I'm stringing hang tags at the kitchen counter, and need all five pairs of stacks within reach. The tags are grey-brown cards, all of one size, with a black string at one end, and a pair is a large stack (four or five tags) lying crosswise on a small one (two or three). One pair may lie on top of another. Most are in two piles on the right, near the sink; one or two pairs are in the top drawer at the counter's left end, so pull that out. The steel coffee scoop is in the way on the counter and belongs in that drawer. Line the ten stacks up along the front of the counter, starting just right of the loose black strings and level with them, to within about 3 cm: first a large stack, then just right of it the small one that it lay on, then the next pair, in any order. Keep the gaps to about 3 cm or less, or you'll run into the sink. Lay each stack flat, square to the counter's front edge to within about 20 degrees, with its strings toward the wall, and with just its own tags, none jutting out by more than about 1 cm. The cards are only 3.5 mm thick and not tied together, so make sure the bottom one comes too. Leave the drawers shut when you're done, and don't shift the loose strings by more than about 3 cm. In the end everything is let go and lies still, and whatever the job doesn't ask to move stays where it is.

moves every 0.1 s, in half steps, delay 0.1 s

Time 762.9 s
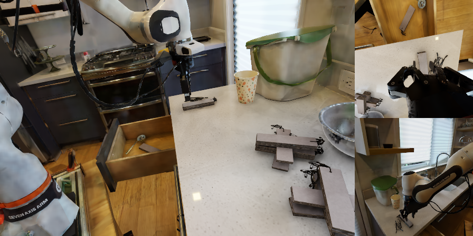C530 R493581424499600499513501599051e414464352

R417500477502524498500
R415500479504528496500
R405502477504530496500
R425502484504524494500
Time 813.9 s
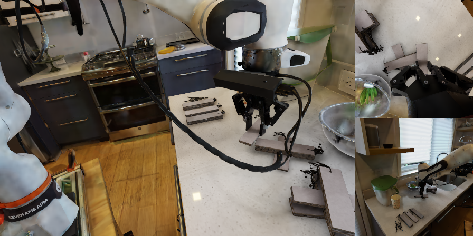C530 R539583359495600500434497575035e432472341

R451470548500540490490
R448470554500544488490
R459472543500538488490
R454472549500540488490
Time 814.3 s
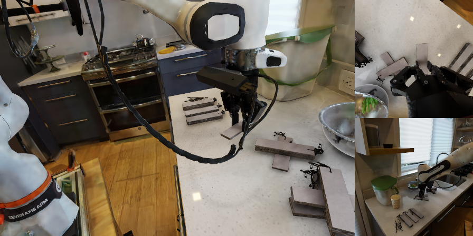C530 R531583366495600499449498586035e427468343

R448472552500544490490
R459472541500538490490
R453472547500540490490
R452472554500544488490
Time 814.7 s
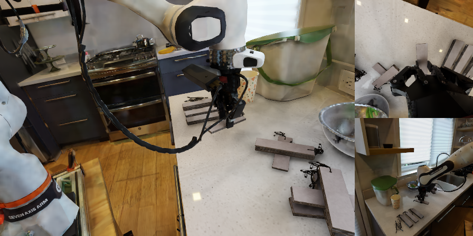C530 R522583374495600499468499595035e421465344

R461472545502536488490
R457482547502536488490
R461490545502536488490
R465496541502534490490
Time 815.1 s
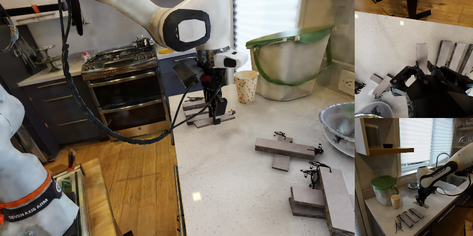C530 R514584381496600499485500599035e417464345

R477506531502526490490
R491510520502518490490
R502510510502512490490
R510508506502508490490
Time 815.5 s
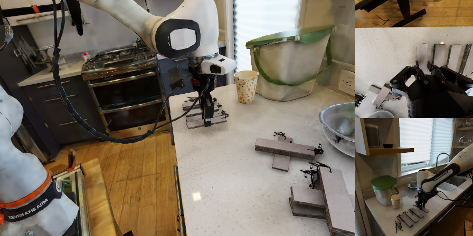C530 R509588384496600499494501600035e416463346

R514506508502506490490
R516504509502506490490
R518498511502506490490
R518498511502506490490
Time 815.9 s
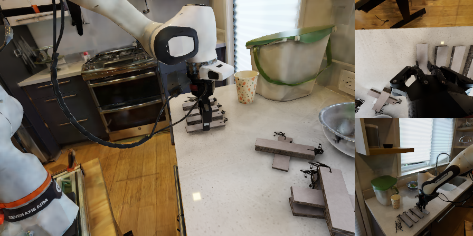C530 R508591384496600499495501600035e416463346

R520498511502504492490
R520502511502504492490
R520498511502504492490
R520496509502504492490
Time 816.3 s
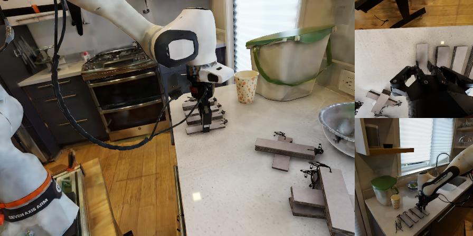C530 R508593384496600499495501600035e417464346

R520496509502504492490
R520494509502504492490
R520494509502504492490
R520494509502504492490
R518494507500504492490
R512494506500502494490
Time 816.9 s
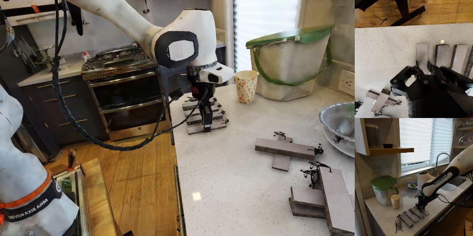C530 R509593385498600500496500600035e417464347

R508494504
R504494502
R502494498
R502496496
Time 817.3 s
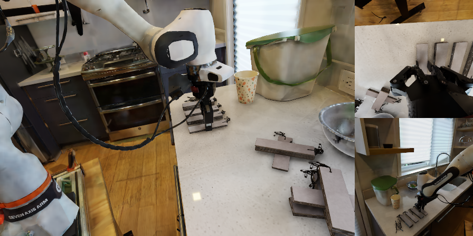C530 R510593386500600500497500600035e417464347

R502496496
R500496498
R500496500
R500496500
R498496500
R498496500
R498496498
R498496498
R498496498500500502514
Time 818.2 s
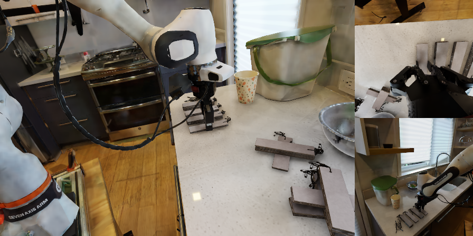C530 R511592386500600500497500600034e417464347

R498498498500500502510
R496498498500500502510
R496500498
R496500500
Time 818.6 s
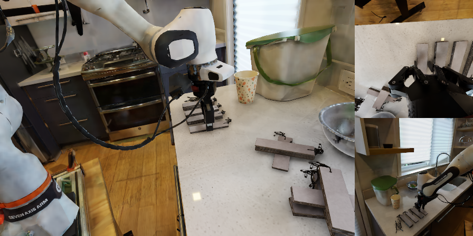C530 R511592386501600500497500600044e417464347

R496500500
R498472498
R500442500
R527422475500512500500
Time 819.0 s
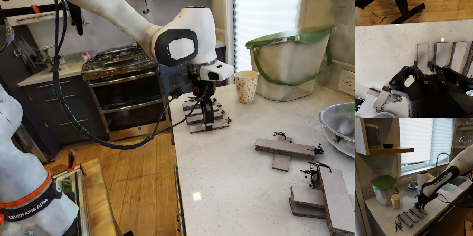C530 R511590385499600499497501600044e416463346

R551412452502522498500
R568434434502530500506
R576462428502534500506
R576488434502534502505
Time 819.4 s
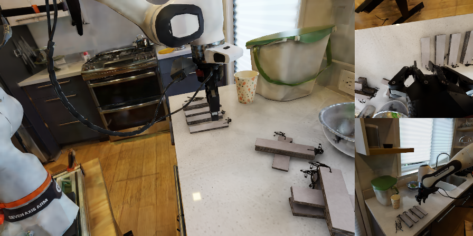C530 R518577376501600499508501600050e414462344

R557506460502526502500
R561512466502526502500
R567514464502528502500
R577510456502532502500
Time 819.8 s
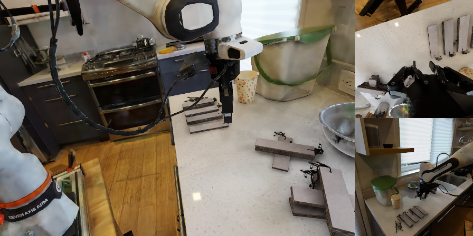C530 R525576369501600499519501598050e417463343

R563510464502526504500
R567510460504528504507
R571510460504530502507
R581508451504532502505
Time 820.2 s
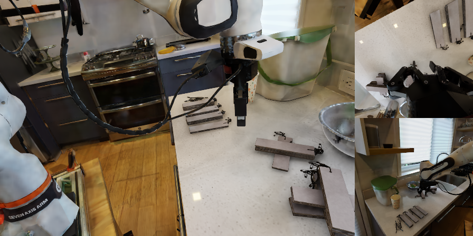C530 R534575360501600499532501595058e423466342

R565510464502526502500
R567510462502526502500
R567512466502526502500
R567510466504526502500
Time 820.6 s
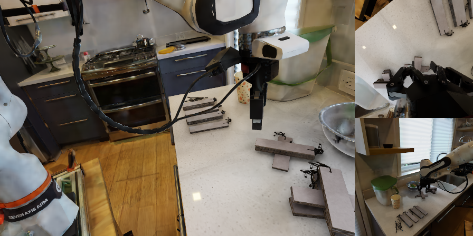C530 R542574353501600498544501590058e428469342

R563512468504524502500
R553514476504520502500
R545516483502516502506
R540516487502514502506
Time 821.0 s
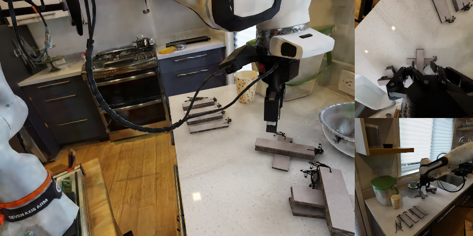C530 R548573347500600499552501586059e433472341

R536514491504514502500
R534514491504512502500
R532514491504512502500
R530516491504512500500
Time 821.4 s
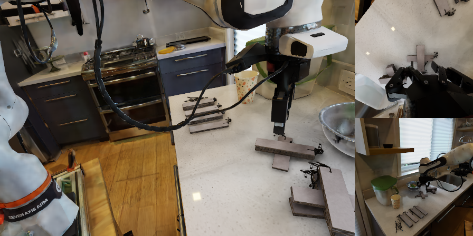C530 R551573345500600499555501584064e435473341

R530516493504512500500
R526518495502510502500
R522518499502508502500
R518518501504506502500
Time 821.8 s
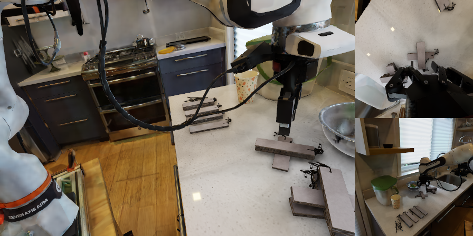C530 R553572343500600498558501582064e437475341

R516518504
R514516504
R512516504
R512516506
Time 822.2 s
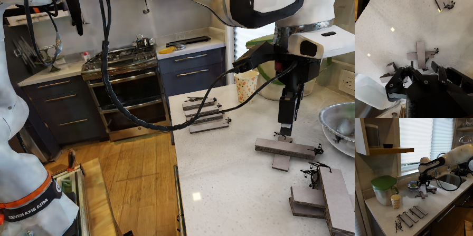C530 R554573343500600499558501581064e438476341

R510516504
R508512504
R506506504
R502500504
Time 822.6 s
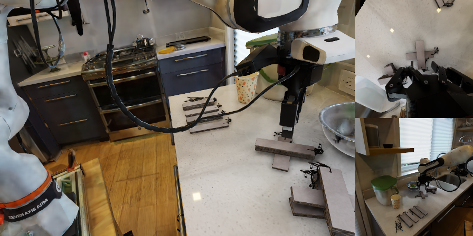C530 R555575343499600500559500580064e439477341

R500496504
R498496502
R496496500
R496498500
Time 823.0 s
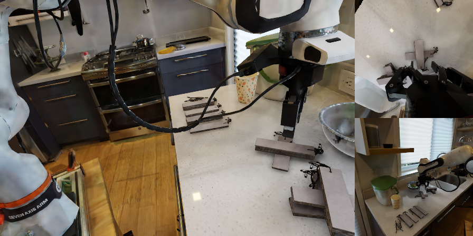C530 R556575344500600500560500580064e440477341

R496498500
R496498500
R496498500
R496498498
R496498498
R490520502
R484542508
R482562509
R488568508
R496566504
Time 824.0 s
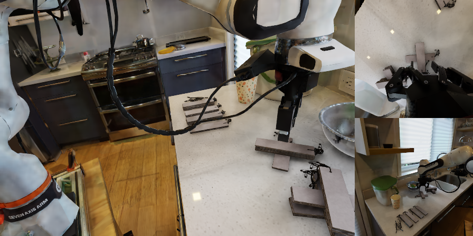C530 R553580345497600501559501580064e440477341

R504552502498500494500
R508544502498500494500
R510538502498500494500
R510534502500500494500
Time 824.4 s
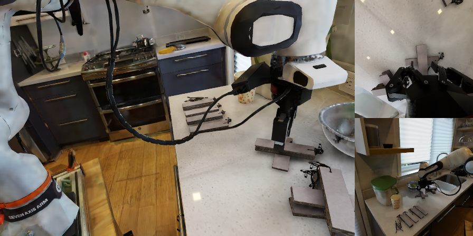C530 R552586345497600500559502581064e441478341

R510534502500500494500
R510532502500500494500
R510532502500500494500
R512532502500500494500
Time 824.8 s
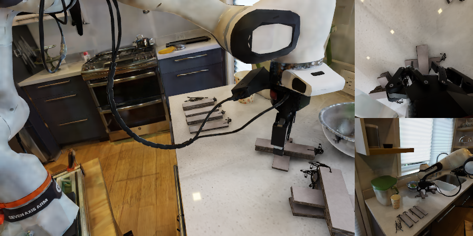C530 R552589345497600500559502580064e442479342

R512528502500500494500
R512522502
R510518502
R510514502
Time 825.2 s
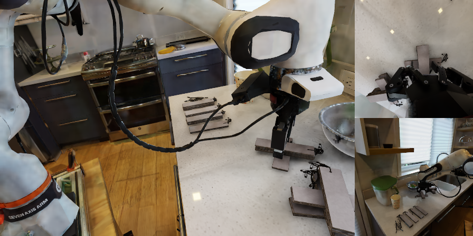C530 R552591345497600500559502580064e442480342

R510512502
R508512502
R504510502
R502506502
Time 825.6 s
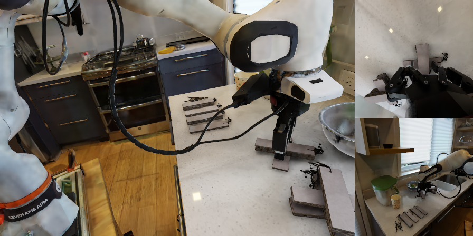C530 R553592345500600500560500580064e442480342

hold
hold
hold
R500500498500498500460
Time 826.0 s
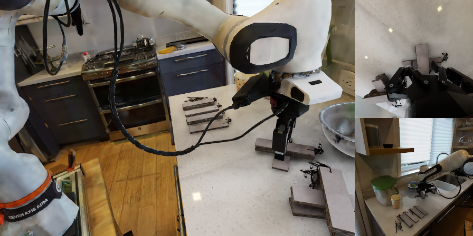C530 R553592345500600500560500580064e442480342

R500498498500498500460
R500500498500498500460
R498504502500498502460
R496506504500498502460
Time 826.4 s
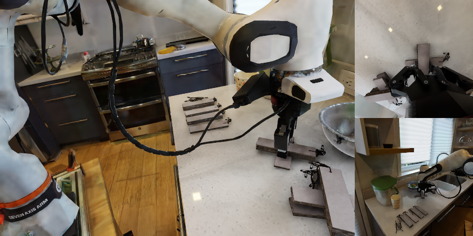C530 R554591344501600500560500580035e442480342

R496508506500498502466
R496508506500498502466
R496508506500498502466
R492482508
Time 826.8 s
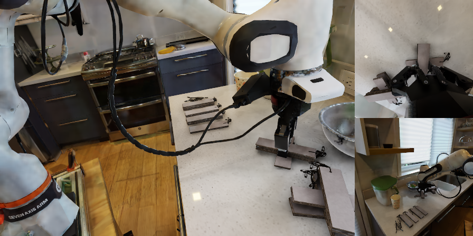C530 R554591344501600500559500581035e442480342

R488458510500496502490
R467444523500488502490
R443430532500480502490
R425424532500476502490
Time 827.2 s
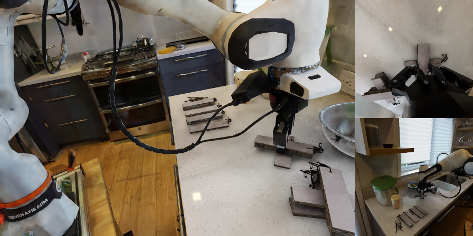C530 R553589348501600500555499583035e440478343

R407432533498470502490
R397446533498464502490
R401460527496466502490
R403468529496464500490
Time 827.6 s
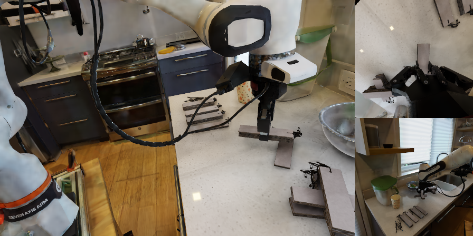C530 R543584355500600501544499590035e433472343

R405470529496462498490
R417472525496464496490
R415472527498464496490
R415470529498462494490
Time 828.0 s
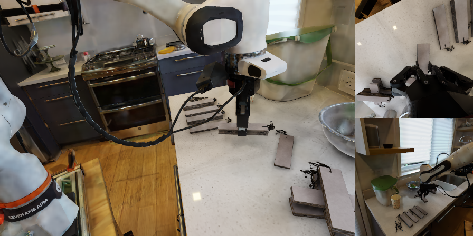C530 R531584362498600501527500596035e425467343

R421470524498464494490
R421482524496464494490
R427490522496466494490
R435496518496470494490
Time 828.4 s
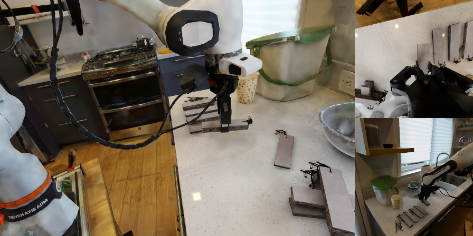C530 R518584370497600501508499600035e417464343

R456492505498480494490
R474500495498486494490
R488504488498492494490
R496508486498494494490
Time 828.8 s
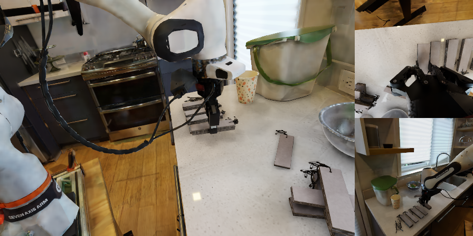C530 R512587372497600501499499600035e414462343

R498508488498496494490
R502508492498496494490
R504506494498496496490
R508506494496496496490
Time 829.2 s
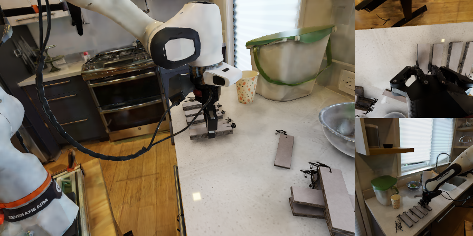C530 R511590372498600501498499600035e414462343

R510506494
R512506494498498496490
R512500492
R512494492
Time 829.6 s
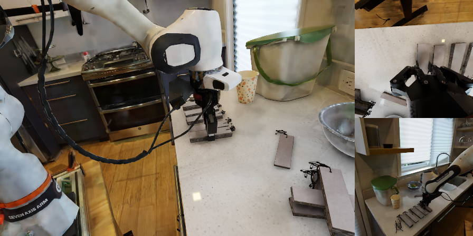C530 R510593372498600501498499600035e415463343

R512492492
R510492492
R510492490
R506494492
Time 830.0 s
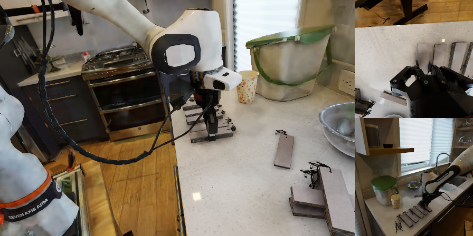C530 R511593372499600501497499600035e416463343

R504494494
R502494498
R500494500
R500494500
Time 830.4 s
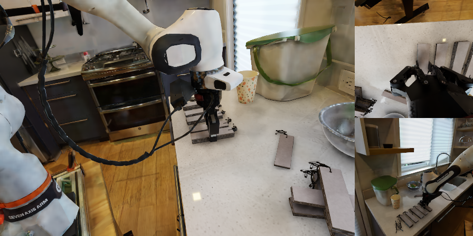C530 R512593371499600500497500600035e416463343

R500494500
R500494500
R500494500
hold
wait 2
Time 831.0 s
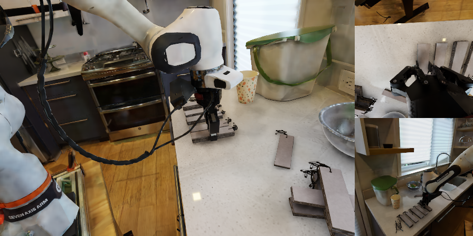C530 R512592371500600500497500600035e415463343

hold
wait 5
R496502500498500500514
R496500500498500500510
R496500500498500500510
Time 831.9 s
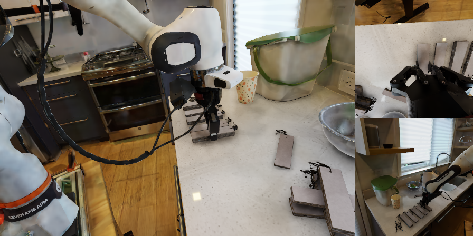C530 R512592371500600500496500600041e415463343

hold
hold
hold
R498474502
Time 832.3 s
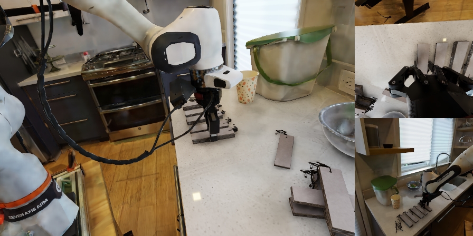C530 R512592371500600499497501600045e415462343

R500446500
R522426487500488500500
R547414477502474500500
R571436462502460500505
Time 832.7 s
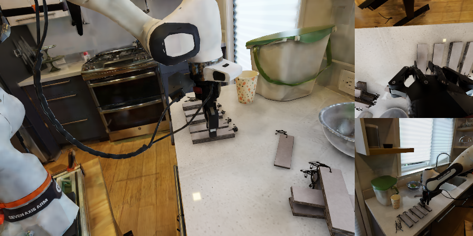C530 R513584371500600499493501600045e413462342

R588464449502452500505
R573492458502462502500
R579508460502460502500
R587516463502454502500
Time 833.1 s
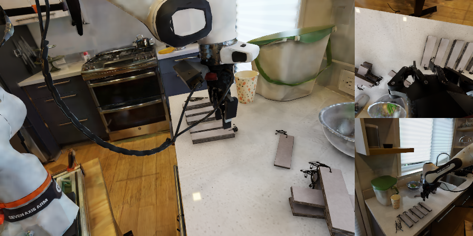C530 R521577364501600499477501597050e414462341

R575516474502462502500
R583514469502460502506
R589512465502456504506
R575510474502464502500
